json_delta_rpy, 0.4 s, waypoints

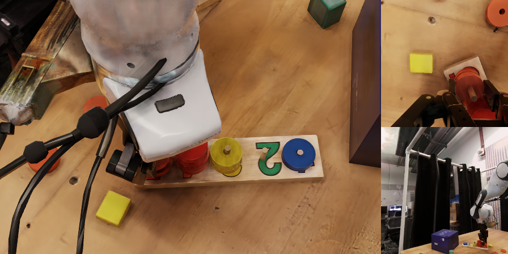R 576 -135 43, -1 -2 -100, -32 95 -2, 36. Camera 768 -289 581, -30 34 -89, 75 67 0

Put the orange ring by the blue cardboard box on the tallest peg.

{"arm": {"position": {"x": -2.8, "y": 4.5, "z": -9.9}, "rotation": {"roll": 1.3, "pitch": -0.4, "yaw": -0.1}, "grip": 0.00}}
